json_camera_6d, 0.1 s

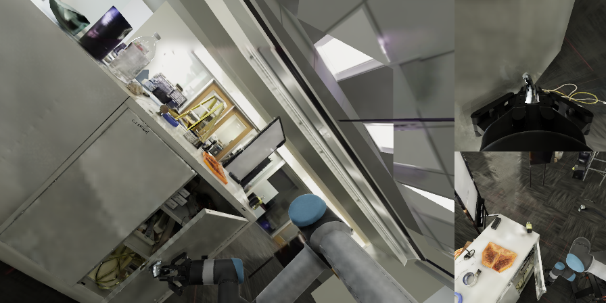R -243 470 553, -100 5 2, 4 85 -52, 18. Camera 184, 73 -68 -5
{"arm": {"position": [-0.243, 0.470, 0.553], "rotation": [0.045, 0.517, 0.855, 0.035, 0.855, -0.518], "gripper": 0.018}}

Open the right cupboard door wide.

{"arm": {"position": [-0.232, 0.477, 0.548], "rotation": [0.029, 0.487, 0.873, 0.043, 0.872, -0.487], "gripper": 0.018}}
